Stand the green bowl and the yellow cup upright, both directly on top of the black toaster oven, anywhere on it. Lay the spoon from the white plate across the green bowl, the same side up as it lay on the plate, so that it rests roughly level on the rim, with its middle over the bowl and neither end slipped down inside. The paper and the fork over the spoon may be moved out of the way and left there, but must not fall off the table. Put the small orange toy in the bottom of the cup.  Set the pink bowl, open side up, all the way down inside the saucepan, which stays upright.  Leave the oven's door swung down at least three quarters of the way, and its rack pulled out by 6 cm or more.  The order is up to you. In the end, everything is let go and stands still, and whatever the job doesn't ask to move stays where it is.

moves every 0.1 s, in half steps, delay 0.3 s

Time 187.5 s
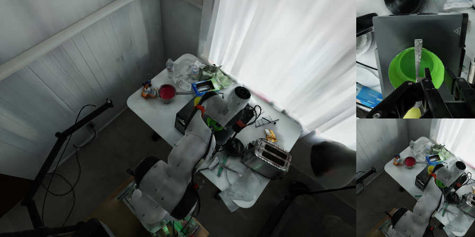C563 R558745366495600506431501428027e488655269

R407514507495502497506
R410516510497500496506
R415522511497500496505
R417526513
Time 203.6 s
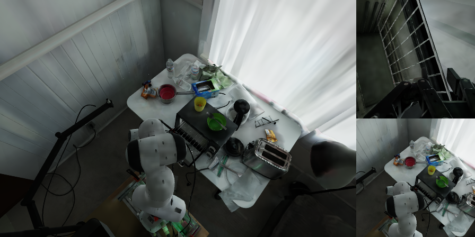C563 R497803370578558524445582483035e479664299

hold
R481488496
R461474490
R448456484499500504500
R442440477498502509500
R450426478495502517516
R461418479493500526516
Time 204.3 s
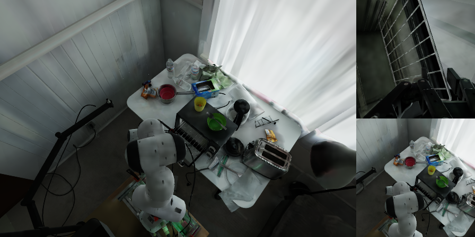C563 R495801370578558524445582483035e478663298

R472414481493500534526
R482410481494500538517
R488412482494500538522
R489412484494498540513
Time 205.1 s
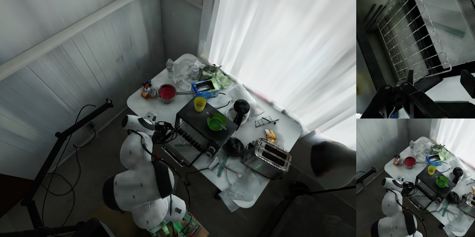C563 R485780368563576516427565477072e468654269

R484498493500498512500
R484512493500500510500
R487514495500500508500
R487514497502500508500
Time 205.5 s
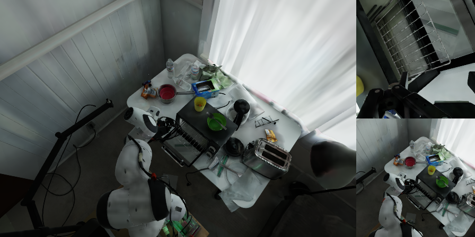C563 R485768368551585514419553475088e467654255

R489510498501500506500
R494506499
R496502499
hold
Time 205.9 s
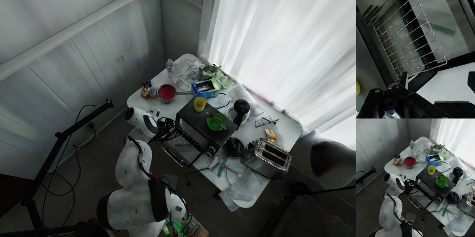C563 R484770367549586514418551475088e467654255

hold
hold
hold
hold
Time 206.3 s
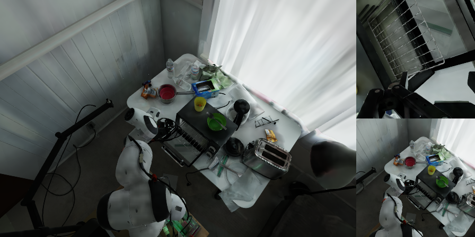C563 R483770367548587514417550475088e467654255

hold
hold
hold
hold
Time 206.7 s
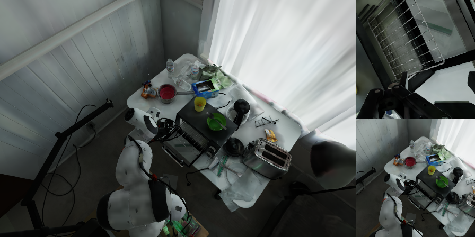C563 R483770367548587514417550475088e467654255

hold
hold
hold
hold
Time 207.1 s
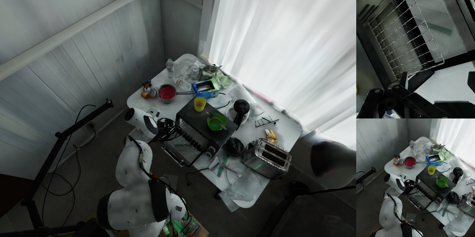C563 R483770367548587514417550475088e467654255

hold
hold
hold
hold
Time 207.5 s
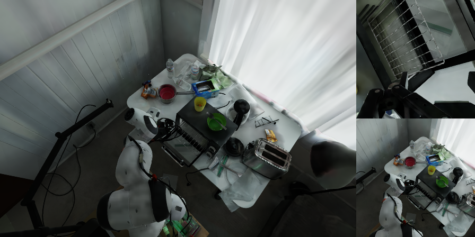C563 R483770367548587514417550475088e467654255

done
